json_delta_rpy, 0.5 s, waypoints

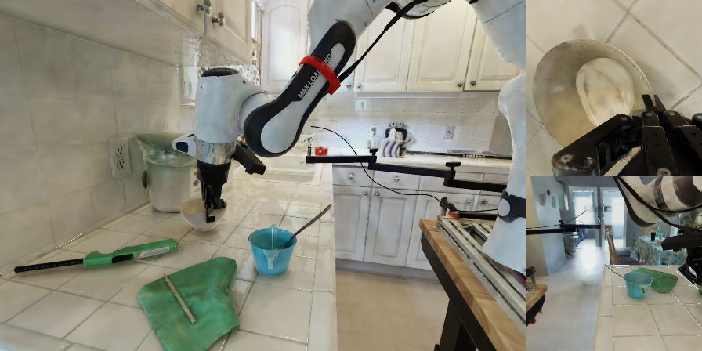R 688 68 57, 21 -22 -95, -64 71 -30, 4. Camera 402 618 311, 25 -94 -23, -96 -27 1

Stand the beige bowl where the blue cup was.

{"arm": {"position": {"x": -15.1, "y": -3.0, "z": 16.1}, "rotation": {"roll": -0.2, "pitch": 0.7, "yaw": 0.0}, "grip": 0.00}}
